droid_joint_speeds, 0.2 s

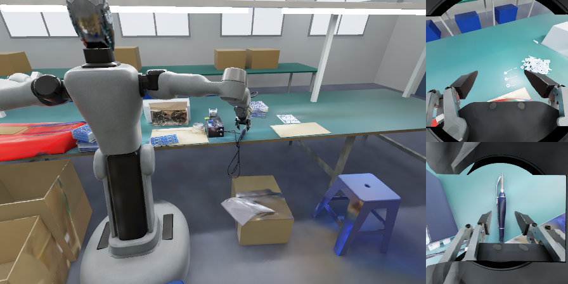R joints -157 36 101 104 90 -30 3, 248 -690 49, 50 -25 -83, -44 -90 0, 53. L joints 95 -8 -66 -99 -67 34 23, 540 465 207, 75 -28 -59, -36 -93 -2, 98. Camera -927 -322 635, 86 -12 -49, -14 -99 0

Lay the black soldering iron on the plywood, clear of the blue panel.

[0.03, -0.07, -0.08, -0.05, 0.01, 0.06, 0.02, 0.47, 0.00, 0.00, 0.00, 0.00, 0.00, 0.00, 0.00, 0.00]
